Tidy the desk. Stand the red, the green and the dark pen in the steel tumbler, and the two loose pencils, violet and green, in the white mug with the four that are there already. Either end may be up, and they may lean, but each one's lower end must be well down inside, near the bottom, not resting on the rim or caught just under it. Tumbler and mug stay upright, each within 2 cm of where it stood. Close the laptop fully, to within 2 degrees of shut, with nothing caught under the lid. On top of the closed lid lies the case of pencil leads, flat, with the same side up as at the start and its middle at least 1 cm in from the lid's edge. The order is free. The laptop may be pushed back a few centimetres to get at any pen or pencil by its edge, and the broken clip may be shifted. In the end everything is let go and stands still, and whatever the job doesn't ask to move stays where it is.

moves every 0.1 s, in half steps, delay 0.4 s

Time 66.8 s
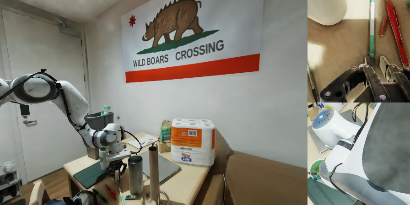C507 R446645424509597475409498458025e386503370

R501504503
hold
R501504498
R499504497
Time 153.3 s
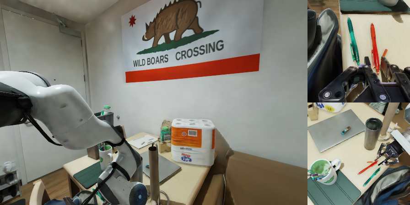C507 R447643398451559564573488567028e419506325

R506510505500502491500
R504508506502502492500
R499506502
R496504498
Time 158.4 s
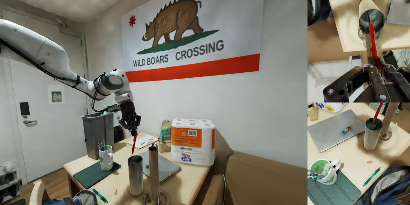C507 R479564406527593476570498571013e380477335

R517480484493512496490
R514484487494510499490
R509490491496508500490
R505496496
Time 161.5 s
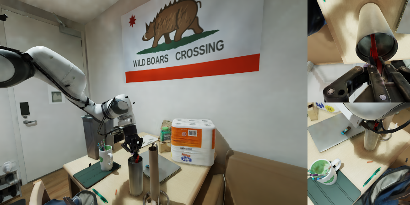C507 R479597407525592469574502567013e393486343

R501524503
R501526503
R502528501
R502522501
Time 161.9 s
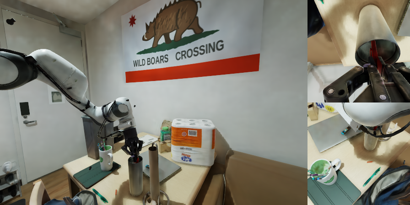C507 R479601407525592469574502567013e394488344

R502516501
R502510501
R502508501
R501506498504498497514
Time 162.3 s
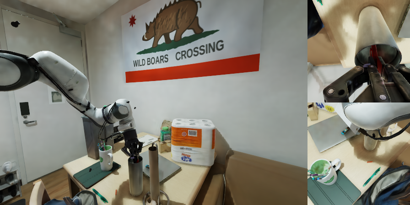C507 R479603408526592469574502567013e394488345

R499502497503500499508
R499498497500500500508
R499496497
R498494499
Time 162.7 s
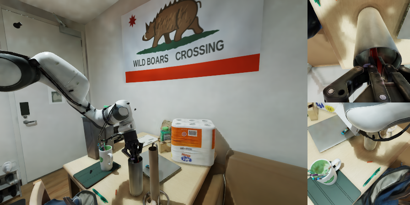C507 R479605408526592471574500567017e394489345

R498494499
R496494498
R497496496
R497500496
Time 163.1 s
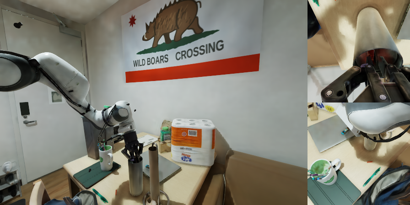C507 R479605408527592471574500567020e394489345

R497500496
hold
hold
hold
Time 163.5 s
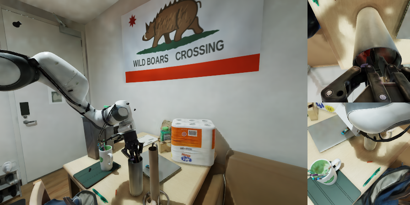C507 R479604408527592471574499568020e394488345

hold
R495470502
R493440505
R472426493506500510500
R455422483513498518500
R438454463519494528500
R427488445523492534500
R439508448519492528500
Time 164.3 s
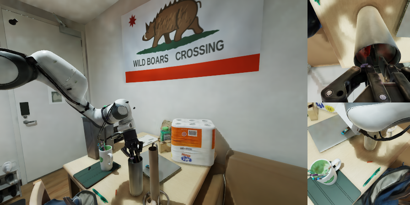C507 R479600408527592472574499567020e392486343

R440526451524492528500
R437534456527492530500
R447530468523494525500
R449532463523494525500
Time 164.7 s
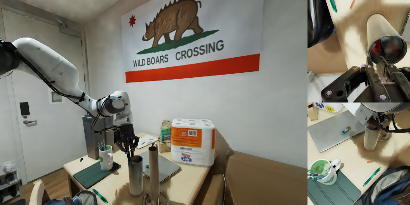C507 R470594402513597480574504567020e386480337

R445536463525494526500
R452532471524494524500
R456542468526494524508
R457550469527494527508
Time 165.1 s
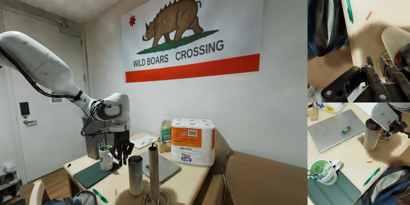C507 R461599395498599490572509569020e383477332

R466546478525494522506
R474560484526494524500
R482574495528494528500
R491566504522494523500
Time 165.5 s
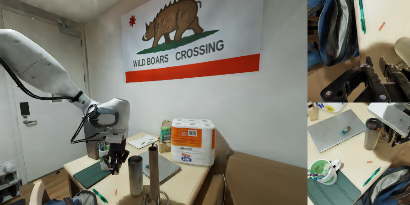C507 R453605388482598500570513571029e383476329

R501576512523494525500
R508574520522494527500
R516570526525494526500
R518552525519496521500
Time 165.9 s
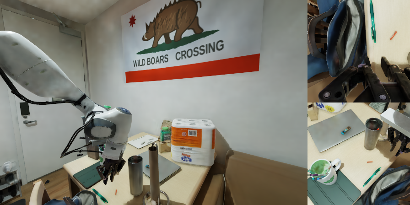C507 R448613383469595510567514573029e387478327

R522544527517496520500
R521536529516496517500
R520530531516496517500
R518528530515496514500
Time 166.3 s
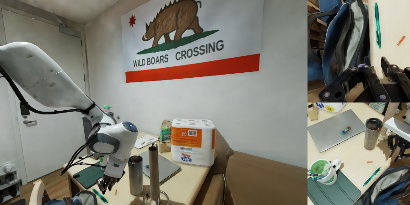C507 R446623383459590516564516575029e396483327

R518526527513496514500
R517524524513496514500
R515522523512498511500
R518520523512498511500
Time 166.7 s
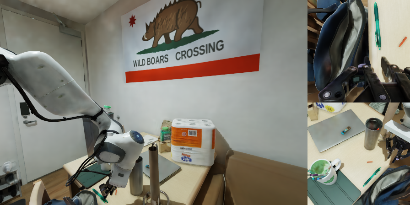C507 R447628384453586519562517577029e403488327

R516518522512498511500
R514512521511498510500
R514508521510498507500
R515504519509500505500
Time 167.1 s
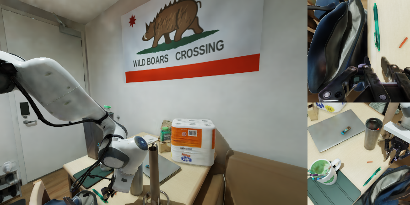C507 R448632385450584521561517578029e407492328

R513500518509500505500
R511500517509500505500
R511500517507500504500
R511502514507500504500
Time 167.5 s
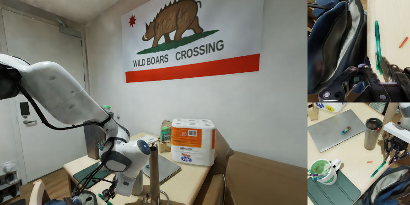C507 R448633385448583521560517578029e409494327

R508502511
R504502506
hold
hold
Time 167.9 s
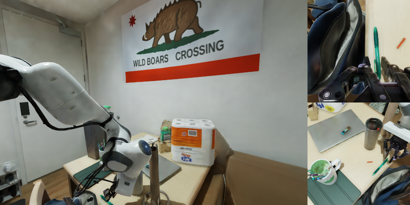C507 R449633386447582523560516579029e410495327

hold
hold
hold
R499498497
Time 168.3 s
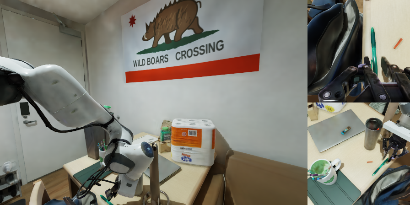C507 R450633387446580525560515579029e411496326

R499498497
R499498497
R499498497
R499498497
R511506488505498494506
R522516480513498489506
R532524474518496482505
R538534470522498480500
R525530477514498485500
R514534487510500489500
R507540499506500492500
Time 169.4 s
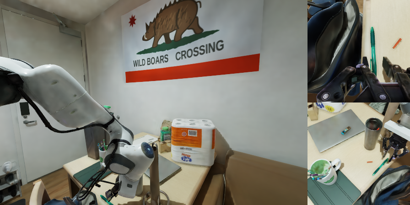C507 R452634386448581528559510580035e411496325

R504536506504500493500
R501538507
R502536505
R504530506
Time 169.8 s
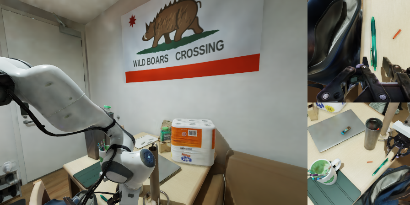C507 R455636382452581533558502581035e412497323

R504530506
R506532505
R506530505
R506528505
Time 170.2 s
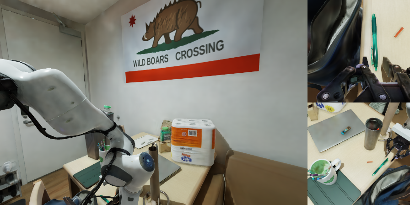C507 R455640382452581533558502581035e414499323

R506526505
R508524506
R508524506
R508524506
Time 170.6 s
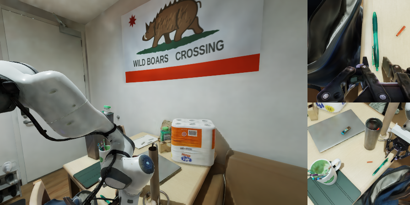C507 R454641382452581533558501581035e414500323

R508526506
R511524505
R511522505
R511520505
